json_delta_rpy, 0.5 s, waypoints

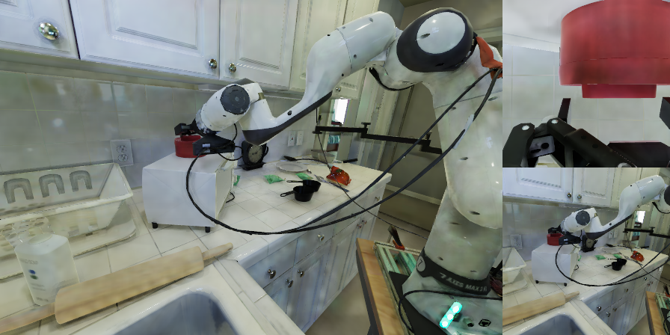R 805 -95 281, 74 -56 -38, 60 80 -1, 88. Camera 362 535 399, 29 -91 -31, -94 -32 6

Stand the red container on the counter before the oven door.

{"arm": {"position": {"x": 11.7, "y": -3.7, "z": -6.5}, "rotation": {"roll": 0.4, "pitch": -0.2, "yaw": 0.2}}}
